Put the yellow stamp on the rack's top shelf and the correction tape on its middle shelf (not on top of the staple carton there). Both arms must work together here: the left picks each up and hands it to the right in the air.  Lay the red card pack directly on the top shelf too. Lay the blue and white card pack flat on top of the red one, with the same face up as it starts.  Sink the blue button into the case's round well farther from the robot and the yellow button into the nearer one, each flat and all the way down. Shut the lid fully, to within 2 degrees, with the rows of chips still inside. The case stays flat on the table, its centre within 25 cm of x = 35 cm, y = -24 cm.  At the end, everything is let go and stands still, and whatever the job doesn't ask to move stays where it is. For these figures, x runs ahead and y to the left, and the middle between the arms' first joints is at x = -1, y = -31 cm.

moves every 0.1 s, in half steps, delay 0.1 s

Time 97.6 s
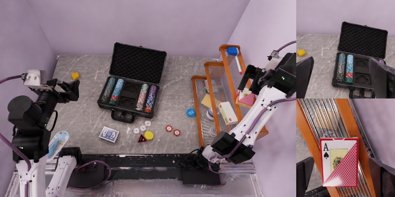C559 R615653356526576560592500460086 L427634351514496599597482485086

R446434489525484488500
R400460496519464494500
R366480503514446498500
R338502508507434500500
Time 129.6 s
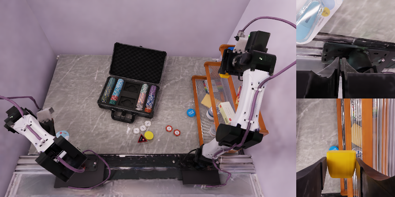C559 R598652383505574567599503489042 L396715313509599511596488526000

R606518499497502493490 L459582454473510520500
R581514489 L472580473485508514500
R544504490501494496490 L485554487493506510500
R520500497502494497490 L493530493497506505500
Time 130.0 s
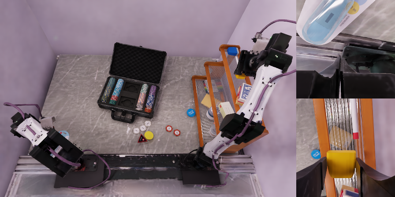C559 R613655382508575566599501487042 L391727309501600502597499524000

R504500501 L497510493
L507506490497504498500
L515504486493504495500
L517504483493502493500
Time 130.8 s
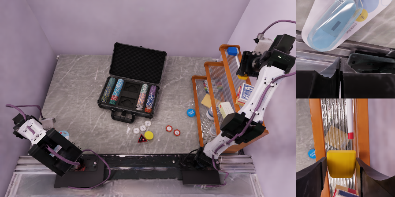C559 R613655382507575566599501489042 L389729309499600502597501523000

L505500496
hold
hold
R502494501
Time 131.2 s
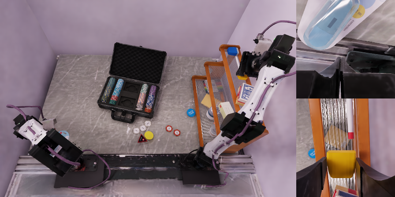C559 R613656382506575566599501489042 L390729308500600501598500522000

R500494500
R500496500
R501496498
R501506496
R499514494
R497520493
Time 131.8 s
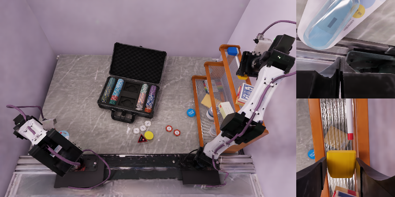C559 R613657382507575566599501489042 L390729308500600501597500522000

R500518497
R504516505
R507516507
R506516509
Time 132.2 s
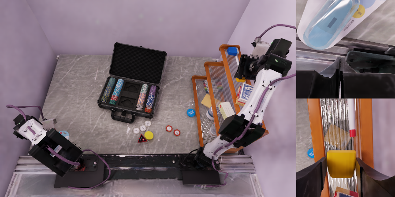C559 R613660382507575566599501489042 L390729308500600500597500522000

R505514506
R504508505
R503502502
R502500501501502498514
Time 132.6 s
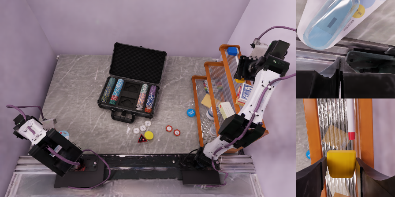C559 R613662382507575566599501489042 L390729308500600500597500522000

R501500498500502500513
R501502498500502500511
hold
hold
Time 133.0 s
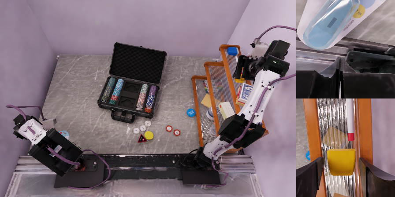C559 R614661383507574567599500489054 L390729308500600500597500522000

hold
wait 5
R500488503 L506520492500502497500
R502478504 L510540485496506495500
R502468504500500500505 L512550484496506495500
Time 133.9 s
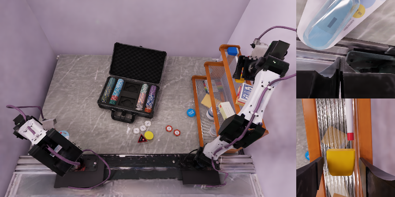C559 R614661382508574567599499489054 L391730307501600500597499523000

R502464504499500502505 L505550489497508498500
R499472502495500504505 L474528509502506504500
R498480499494500505500 L448512525506504509500
R495470494499500504500 L431502532506504509500
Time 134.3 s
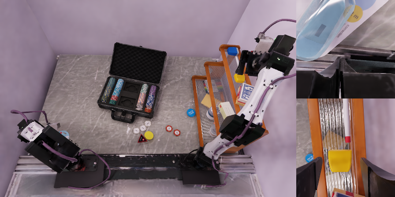C559 R615653384510571570599497489060 L392737306505600498598496521000

R493460493507500505500 L421494539506502512500
R483452490510498503500 L416490546506502512500
R473450490515496503500 L420492547506502512500
R443478494507490507500 L429492548506504509514
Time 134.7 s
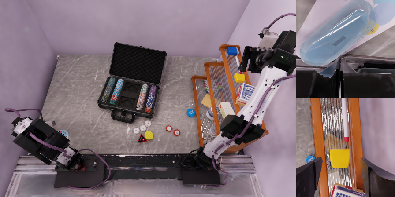C559 R614647383511568573599496488060 L384737309504600498598496521000

R416496494501484508500 L438492549506502509509
R415508496499484509500 L452492544506502509508
R408514501500482507500 L460492550504502508512
R415514506499484504500 L468492556504502508514
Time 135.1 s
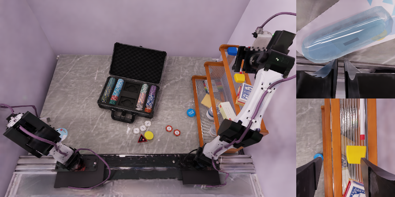C559 R603646381505567574600499495060 L377737314503600499598497520012

R429510511500488503500 L472492554503500507512
R428504512502488501500 L475492556505498506516
R436504511502490501500 L478492555504498505515
R436508511502490501500 L481492555504498505511
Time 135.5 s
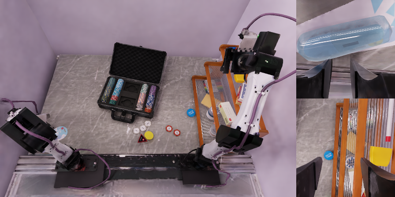C559 R591648382498568574600500503060 L374737320502600498598498519037

R454504509502494501500 L483492544504498505500
R463502511502496501500 L489492536504498505515
R470500511 L491492533505498503515
R469502512502496501500 L492492536505498503511
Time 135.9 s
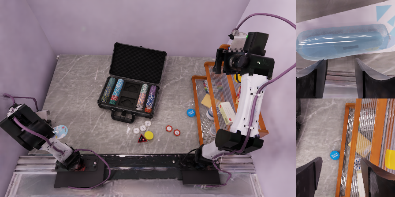C559 R584648382495567574600500508060 L373737324502600498598499520052

R470504511 L493492534505500503500
R476502510502496501500 L494492533505500503500
R477500508 L494492530505500503500
R477500508 L494492530505498503500
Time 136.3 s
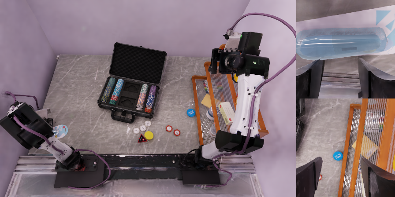C559 R580649383492567574599500510060 L373737326502600498598499520052

R477500508502496501500 L494492530505498503500
R479502509 L494492530
R487500508 L493492527
R490500507 L493492524
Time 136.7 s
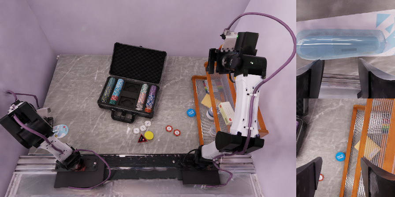C559 R577649383491567574599501512060 L373737328501600498598499520052

R495498507 L493492520
R495500507 L493492520
R495500507 L495492518
R495500507 L496496512
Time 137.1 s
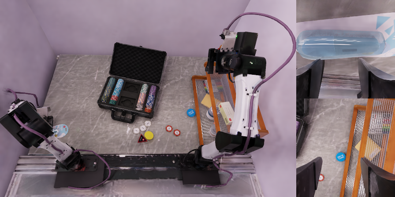C559 R576649383491567574599501512060 L372736330500600499598500520052

R497500505 L499498504
R498500503
hold
hold
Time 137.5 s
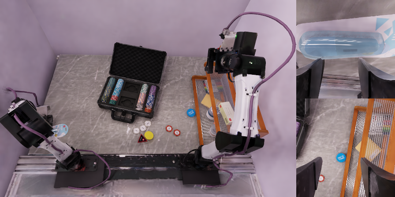C559 R576649383490567574599501512060 L372736330500600500598500520052

hold
L494502525
L485502548500502500500
L481502568500504500500
L482502573502504501500
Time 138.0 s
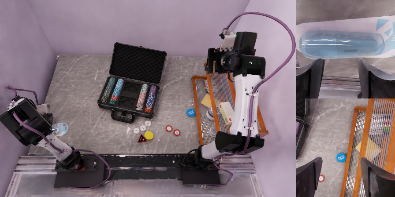C559 R576649383490567574599501512060 L371736334500600500598500519052

L485502570502504501500
L486504568
L486504568500504500500
L486504568
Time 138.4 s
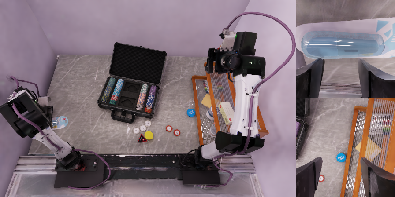C559 R576649383490567574599501512060 L368736346500600500599500516052

L487506567500504500500
L489508568500504500500
L490508566
L490508569500504500500
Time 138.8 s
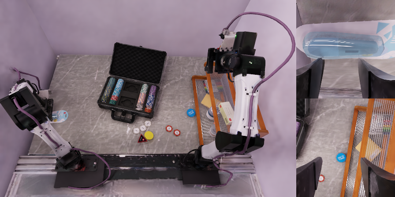C559 R576649384490567574599501512060 L365735358500600500599500513052

L491508567500504500500
L489508568500504500500
L489508568500504500500
L489510568
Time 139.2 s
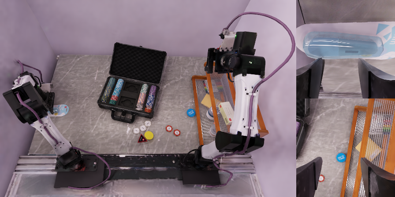C559 R576649384490567574599501512060 L364735369500600500600500510052

L490510545500502500500
L492510539
L492510531498502499500
L492510536
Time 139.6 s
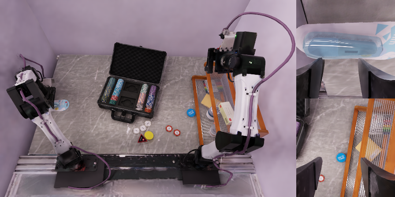C559 R576649384490567574599501512060 L363735376500600501600500508052

L492510529
L494510523
L495510518
L493510520499500502500
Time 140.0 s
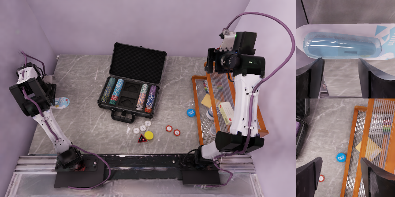C559 R576649384490567574599501512060 L362735381501600500600499507052

L492510519
L493510517
L493510517
L494510515499502502500
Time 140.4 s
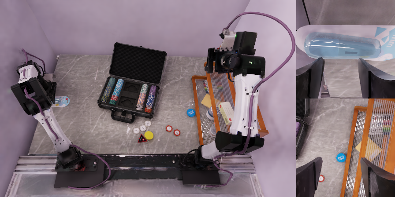C559 R576649384490567574599501512060 L362735384500600501600500506052

L496510509
L496510502
L497512500
L497510500
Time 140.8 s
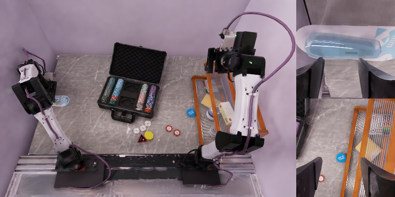C559 R576649384490567574599501512060 L361735385500600501600500506052

L497512500
L497512500
L497510500
L497510500
L497510500
L497510500
L497510500
L497510500
L497510500
L497510500
L497510500
L496488499502500501500
L494466498503500502500
L495450494
L494436491
L495418489505504503500
L496404485502506504500
L494414484499524504500
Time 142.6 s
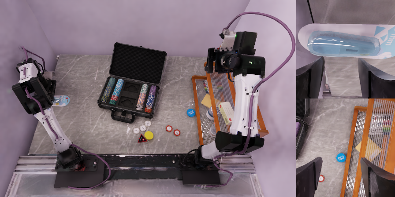C559 R576649384490567574599501512060 L361732386500600501600500505052

L493422485497540505500
L494436481494558505508
L499444477491568506508
L498448482491578506510
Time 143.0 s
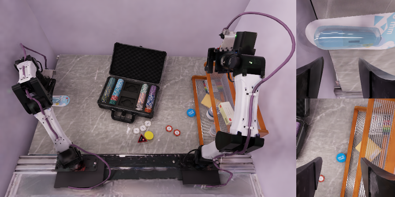C559 R576649384490567574599501512060 L360728386499600500599501489057

L497448483491582509505
L494450484491586509508
L493452483492588511506
L488452489495590511509
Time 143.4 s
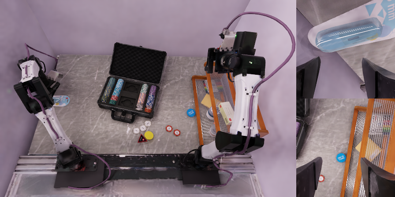C559 R576649384490567574599501512060 L359729386498600497589500455067

L486452495496590512505
L484452501498590513508
L484454501498588513505
L486456500496586512508
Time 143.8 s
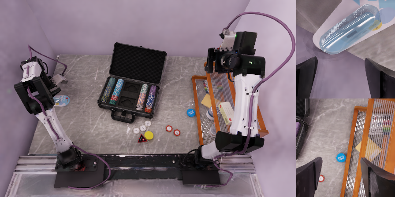C559 R576649384490567574599501512060 L358729386494600496564500423076

L484458501496584512505
L484462501499580512508
L483466500497578510505
L482486497497562508500
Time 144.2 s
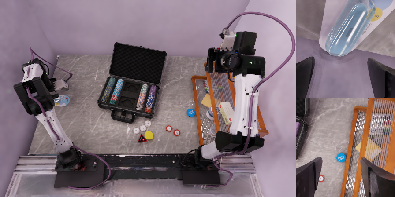C559 R576649384490567574599501512060 L356731388491600496532499405084

L477506494495548507500
L471510492500530507500
L467510494501518508500
L470500491503508507500
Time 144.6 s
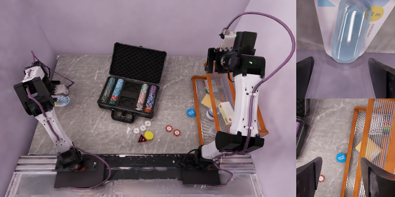C559 R576649384490567574599501512060 L355735390488599499508500400086

L478494487501504506500
L488490479
L495488477
L496486475494500501500
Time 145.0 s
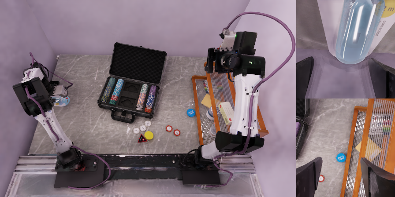C559 R576649384490567574599501512060 L353736391487599502506503400086

L496486475494500501500
L496484478
L498484482
L501480488
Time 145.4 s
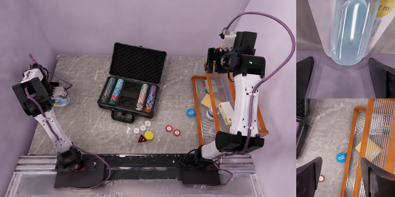C559 R576649384490567574599501512060 L352737390487599500506501400086

L502480494
L501482498
L502488501
hold
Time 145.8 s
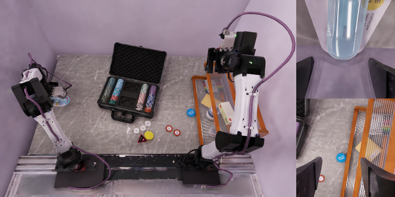C559 R576649384490567574599501512060 L352734388486599500506501400086

hold
hold
L499502504
L499502502
L498502503
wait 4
L501510498
L503518492
L504526491498500499500
